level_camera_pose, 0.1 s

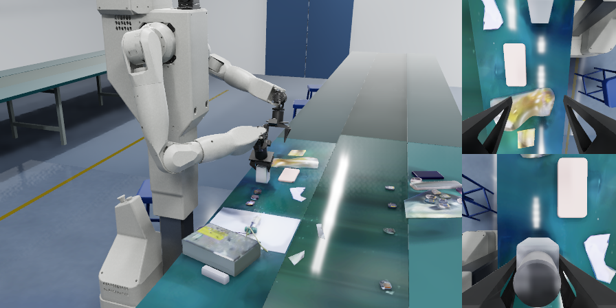R 149 789 1954, 14 91 40, 94 0 -33, 54. L 225 709 2158, -8 97 -25, -95 0 32, 89. Base. Camera 875, 0 34 94, 100 0 0
R537697738514591540594500467054 L556677790492597475405500532089 B500500500

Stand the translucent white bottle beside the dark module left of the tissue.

R539698737514591538594499467013 L556677791492597475405501532090
